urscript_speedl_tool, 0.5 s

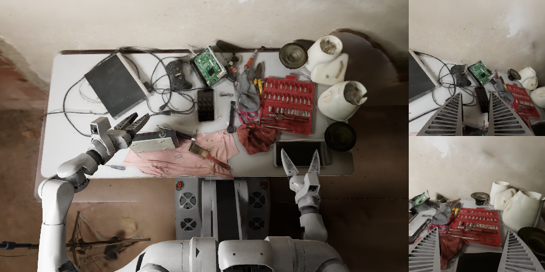R 370 1214 256, 3 38 93, 100 -1 -3, 119. L -239 1112 369, 47 51 72, 85 -47 -22, 49. Camera 1406, 0 97 26, 100 0 0

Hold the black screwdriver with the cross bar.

speedl(in_tool([0.000, 0.000, 0.000, 0.00, 0.00, 0.00]), a=5) # right
rq_move(3) # right
speedl(in_tool([0.018, -0.034, 0.099, 0.09, -0.26, -0.06]), a=5) # left
rq_move(149) # left
